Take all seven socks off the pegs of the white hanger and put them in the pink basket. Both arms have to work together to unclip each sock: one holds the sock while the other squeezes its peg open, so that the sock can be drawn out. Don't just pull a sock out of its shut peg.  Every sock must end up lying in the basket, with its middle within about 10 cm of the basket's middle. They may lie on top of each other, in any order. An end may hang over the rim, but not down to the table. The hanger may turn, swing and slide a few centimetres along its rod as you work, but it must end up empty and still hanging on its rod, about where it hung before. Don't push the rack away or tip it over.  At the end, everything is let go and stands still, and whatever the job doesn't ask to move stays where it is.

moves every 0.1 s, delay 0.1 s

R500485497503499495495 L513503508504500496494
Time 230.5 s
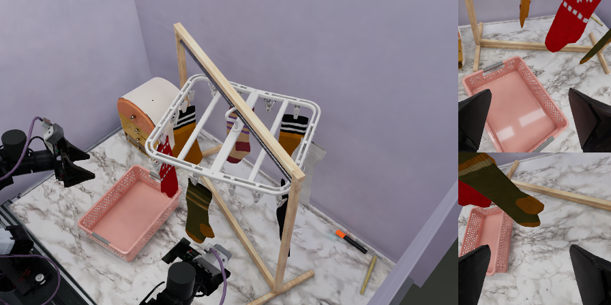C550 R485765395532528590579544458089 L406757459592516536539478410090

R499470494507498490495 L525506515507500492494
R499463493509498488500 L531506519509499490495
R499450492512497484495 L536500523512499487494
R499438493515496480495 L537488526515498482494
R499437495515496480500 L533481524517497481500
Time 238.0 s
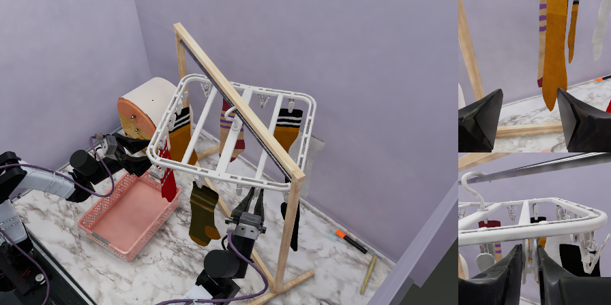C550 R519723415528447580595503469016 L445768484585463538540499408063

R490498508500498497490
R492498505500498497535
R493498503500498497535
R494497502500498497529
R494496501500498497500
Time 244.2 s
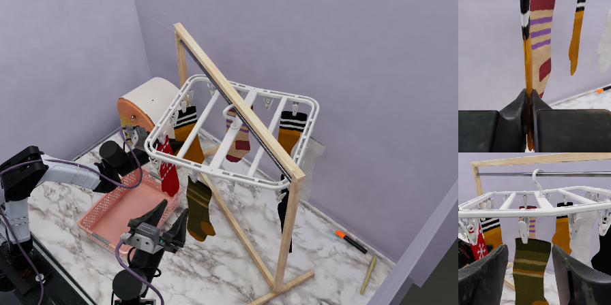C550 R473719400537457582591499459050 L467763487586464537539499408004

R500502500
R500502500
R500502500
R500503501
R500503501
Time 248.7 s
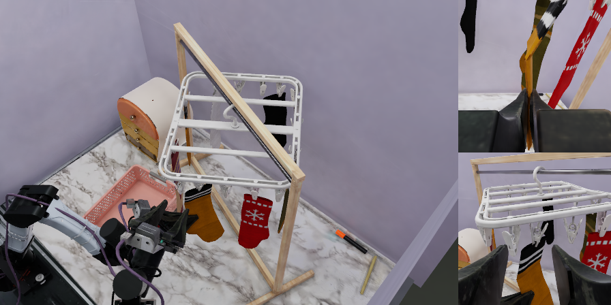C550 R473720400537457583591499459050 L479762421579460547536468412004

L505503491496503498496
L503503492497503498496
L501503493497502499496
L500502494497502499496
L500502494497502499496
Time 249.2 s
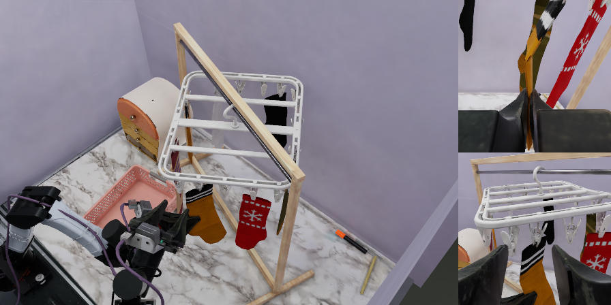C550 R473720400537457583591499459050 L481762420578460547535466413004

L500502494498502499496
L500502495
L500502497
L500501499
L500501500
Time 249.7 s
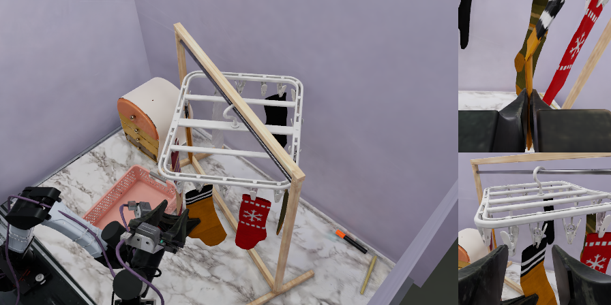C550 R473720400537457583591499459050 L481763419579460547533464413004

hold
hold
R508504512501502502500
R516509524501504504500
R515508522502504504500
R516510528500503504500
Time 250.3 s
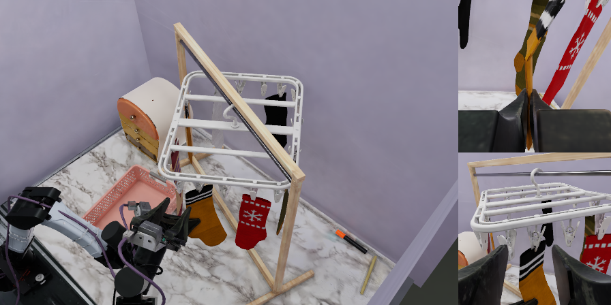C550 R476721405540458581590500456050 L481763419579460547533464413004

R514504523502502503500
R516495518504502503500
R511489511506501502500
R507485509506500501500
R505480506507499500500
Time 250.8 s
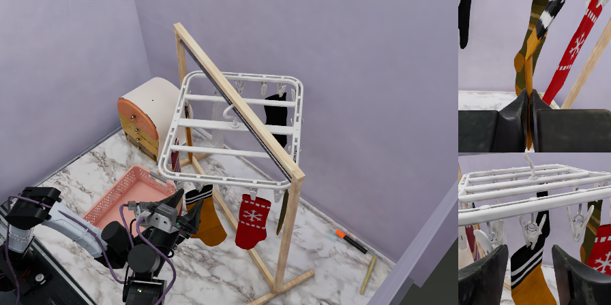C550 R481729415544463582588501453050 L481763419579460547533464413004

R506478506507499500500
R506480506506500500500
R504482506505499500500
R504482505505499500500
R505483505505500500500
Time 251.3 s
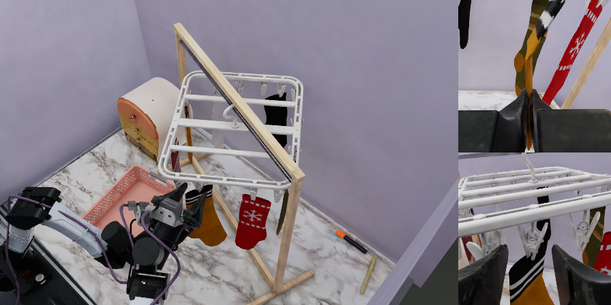C550 R482728418544462582588501453050 L481763419579460547533464413004

R505482505505500500500
R503483503505500500500
R502483500505499500500
R501482497505499500500
R501482496505500500500
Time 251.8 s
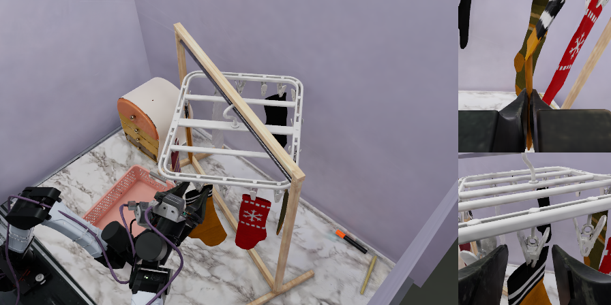C550 R484728421544462582588502453050 L481763419579460547533464413004

R501483496505500500500
R500482496505500500500
R501485497504500500500
R501491498
R501497499
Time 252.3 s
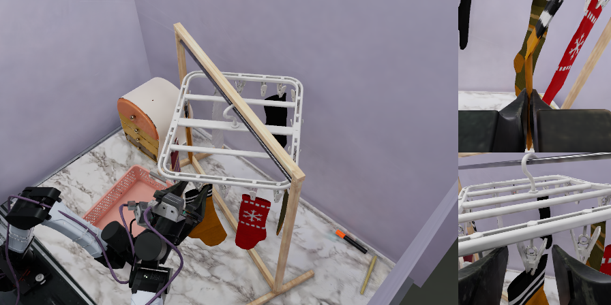C550 R484723420544459580589503454050 L481762419578459547533464413004

L500503500
L500502500
L500502500
L500502500
L500502500
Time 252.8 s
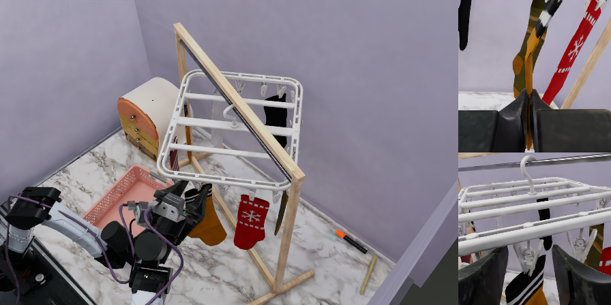C550 R484723420544459580588504454050 L481762419578459547533464413004

L500502500
L500503500
L500502500
R500500503500500500494 L500502500
R501500505500500500494 L500502500
R501500505500500500460 L500502500
R500500502501500500463 L500502500
R500500500501500500474
R499501500500500500495
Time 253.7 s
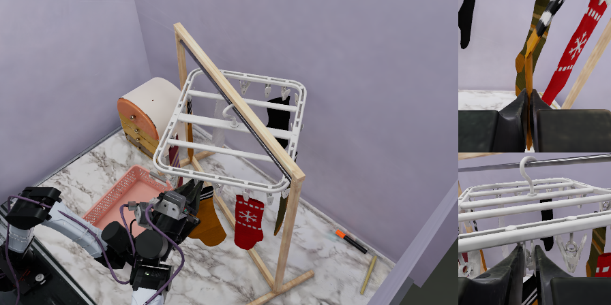C550 R484723421543458580589504454013 L481764419579461547534465413004

R499504501 L500496500
R499504501 L500496500
R499504501 L500496500
R501504500 L500496500
R501504500 L500496500
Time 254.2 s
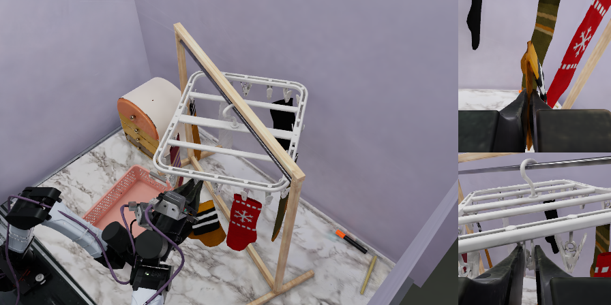C550 R484722421543458580589504454013 L481764419579461547534465413004

R501504500 L500496500
R501504500 L500496499
R501504500 L500496499
R501504500 L500496500
R501504500 L500496500
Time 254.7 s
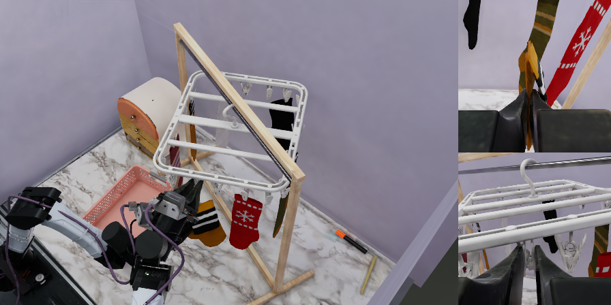C550 R484722421543458579589504454013 L481764419579461547534465413004

R501504500 L500496500
R500503500 L500497499
R500504501 L500497499
R500503501 L500498499
R500503501 L500498500
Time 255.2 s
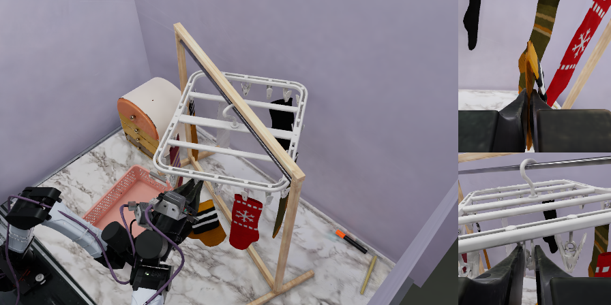C550 R484723421544458579588504454012 L481763419579460547534464413004

R500503501
R500503501
hold
hold
hold
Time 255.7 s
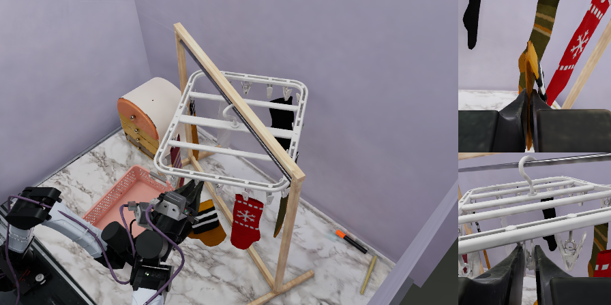C550 R485723421544458579588504453012 L481763419579460547534464413004

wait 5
L491511500497502503496
L481523501495504507496
L478528501494504508496
L468520509492507509496
L462504516490509507496
L456500521489510507496
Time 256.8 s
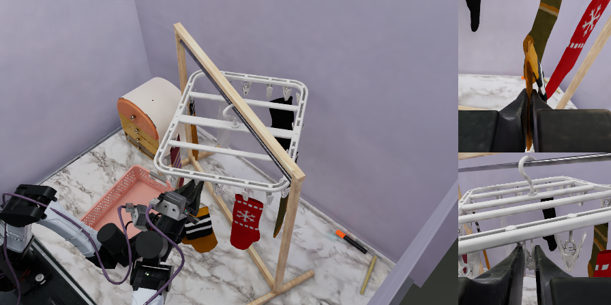C550 R485723421544458579588504453012 L474772419585471543532464412004

L456496526489510507496
L459504528490510508496
L462516526491511512496
R500500500500500500538 L462522524491511514496
R500500500500500500538 L462523523491511515496
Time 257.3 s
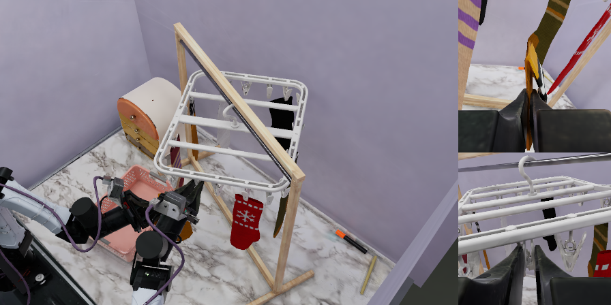C550 R485723421544458579588504453019 L457765431590478537524455414004

R500500500500500500530 L461523522491510515496
L460528522489508516496
L460535520486507519496
L464540517486505520496
L466548516483504521496
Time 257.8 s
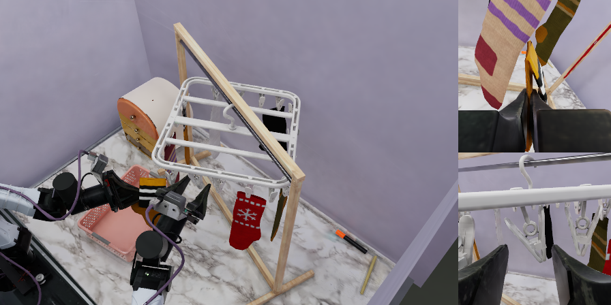C550 R485723421544459580588504453050 L443764442594491532523449417004

L467556515482503522496
L472555512483502520496
R493499487 L474556514481500519496
R487499475 L475556516480499517496
R485499471500499500500 L478551516482498515496
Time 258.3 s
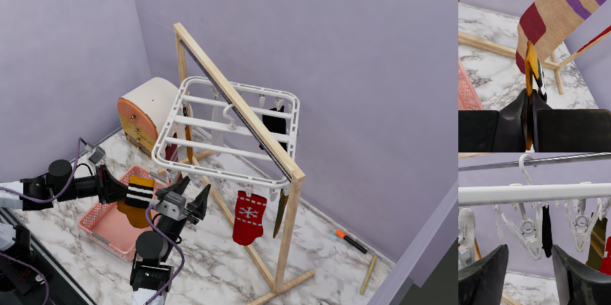C550 R483725420544460580588504453050 L434775449594514530532440427004

R481493467 L480552518482497513496
R480494469501499499500 L484551517481497512496
R478502475498499498500 L487550519481496511496
R477505478496498497500 L490555520481495511496
R477505479495499496500 L492558518481495510496
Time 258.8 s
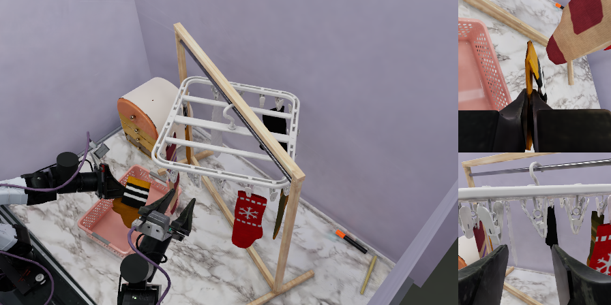C550 R474722407540456581590504458050 L429789459590531530543432441004

R476505481495498495500 L493556517481495509496
R484505487496500496500 L496553518482494508496
R494505494496502497500 L498548519484493505496
R502505499497503498500 L500544517486493504496
R502505500497502499500 L498534513490494502496
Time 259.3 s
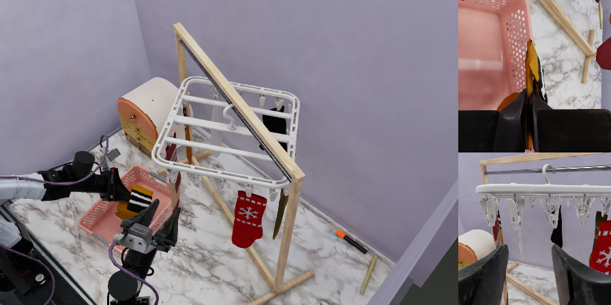C550 R468721402536456582592501460050 L428808466583548527555427459004

R501504500 L499528511492494501496
R501504501 L498525509493494501496
R500503502 L497529509493494503496
L496530508493494503496
L496524507494495502496
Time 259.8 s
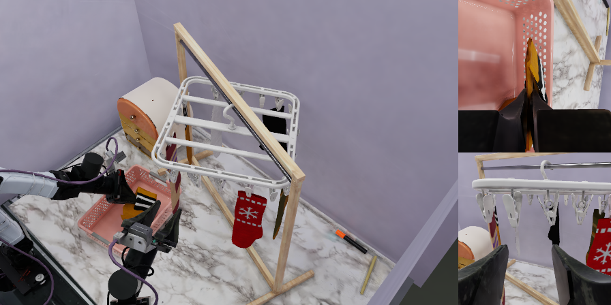C550 R468723402537458583591499459050 L430816469581552526558425468004

L496519506495495501496
L495518504496496501496
L495517504496496502496
L495518504496496502496
L495518503495496502496
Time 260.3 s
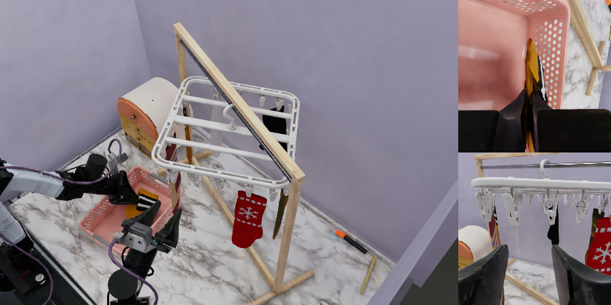C550 R468723402537458583591499459050 L431820471580553527559425472004

L495514503496497501531
L494510502497497501531
L494506503499497500527
L494506502499497500500
L494506502499497500500
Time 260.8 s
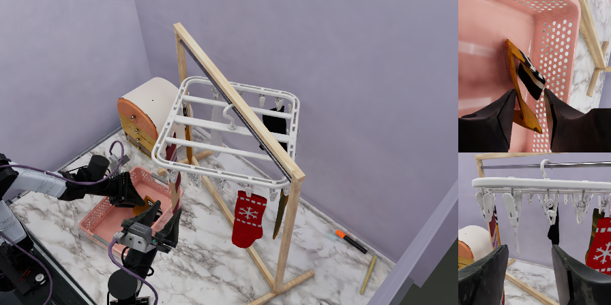C550 R468723402537458583591499459050 L431822471580554526560424474034

L494506502499497501500
L494507501499497501500
L495507500
L496505501
L498502502
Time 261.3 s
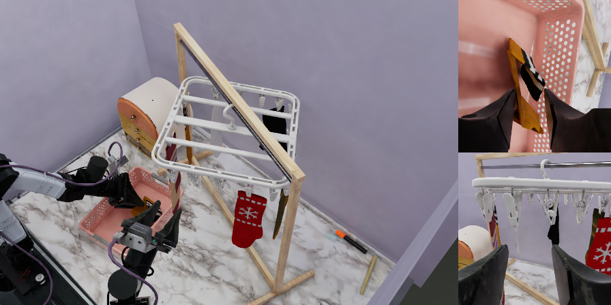C550 R468723402537458583591499459050 L430823471580555526560424476034

L499500503
hold
hold
hold
hold
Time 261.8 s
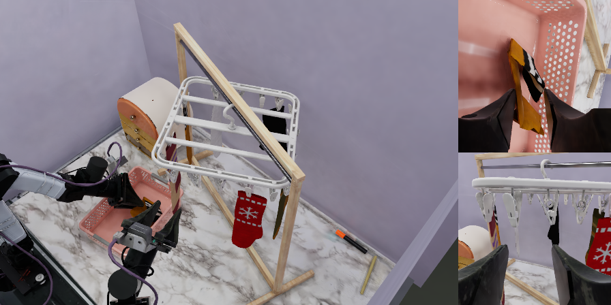C550 R468723402537458583591499459050 L430823472579555527561424476034

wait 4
L490480492504502500506
L480461485508504501506
L479449485515506500511
L484447488521509500507
L493467493523509502511
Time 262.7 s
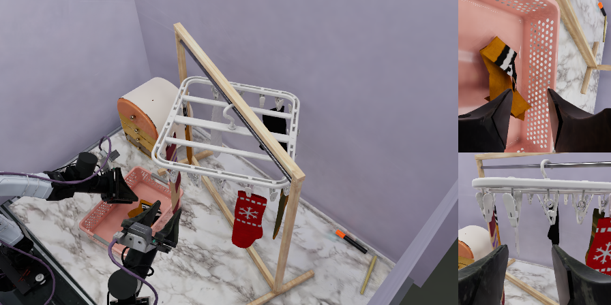C550 R468723402537458583591499459050 L425807469583546532555424465045

L501482496523509504507
L508484500525508501510
L512478501528507497506
L515473504530506493508
L516472505532505492505
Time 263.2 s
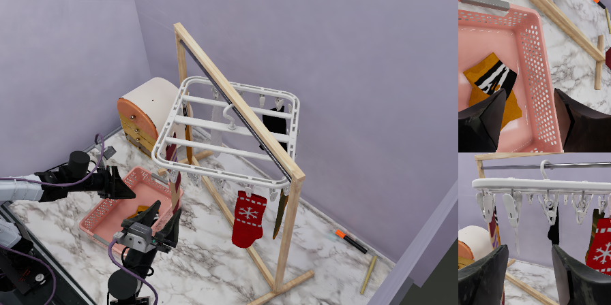C550 R468723402537458583591499459050 L427803469585538536552437443057

L517474507532503492506
L518473507532501491500
L520471508531499491500
L520471509531497491500
L521466510530495491500
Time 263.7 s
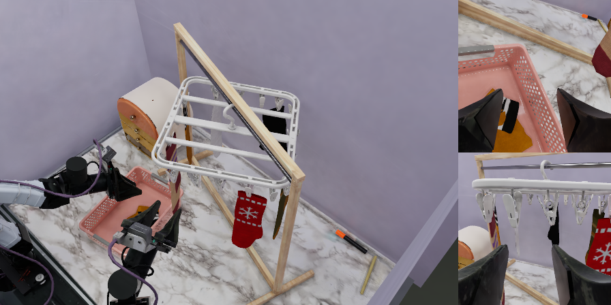C550 R468723402537458583591499459050 L432796470589519542546453425062

L522463511530493490500
L524461511530491490500
L526457513530489489500
L529451514530487488500
L531442515530486486500
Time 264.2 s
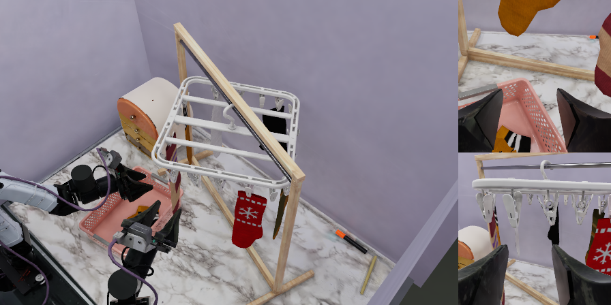C550 R468723402537458583591499459050 L442790473586497551549477416062

L532437515529485485500
L531438515528484486500
L531441514527483486500
L531444513526482487500
L520458509519486490500
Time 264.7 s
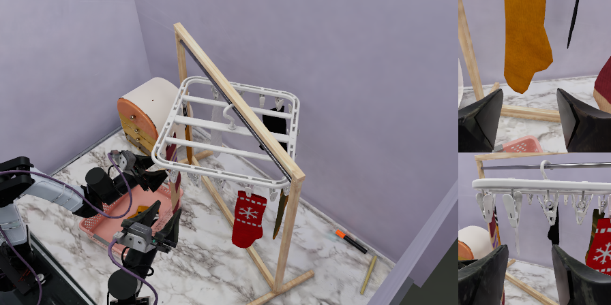C550 R468723402537458583591499459050 L456775478575469558560496420062

L508470504512491494500
L499479501507495496500
L500482498505497497500
L502485497504499498500
L503487497503500499500
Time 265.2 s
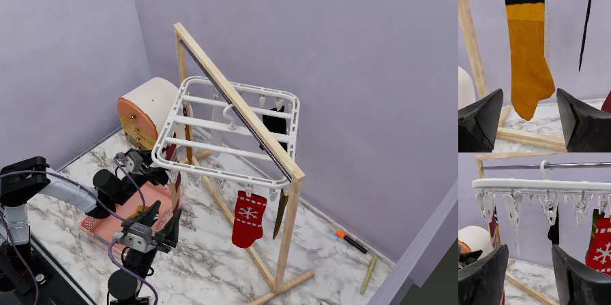C550 R468723402537458583591499459050 L458770479569461561566500425062

L503489497
L503493498
L502496498
L502499498
L501500498
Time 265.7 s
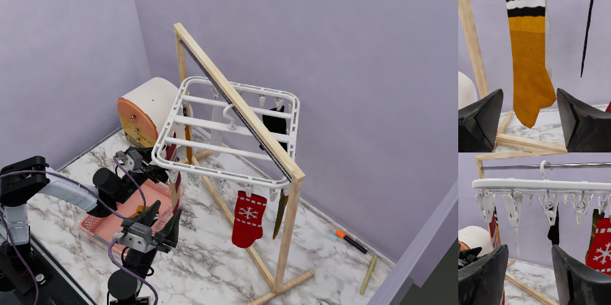C550 R468722402537458583591499459050 L458767480568458561567500426062

L501500498
hold
hold
hold
hold
L500498499
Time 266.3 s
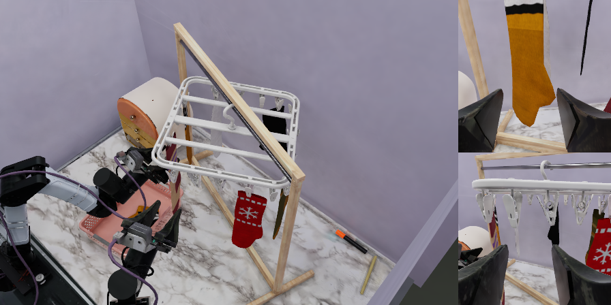C550 R468722402537458583591499459050 L458768479568459561567501426062

L500497499
L500497499
L511495509
L522493519
L530493526
L529509525
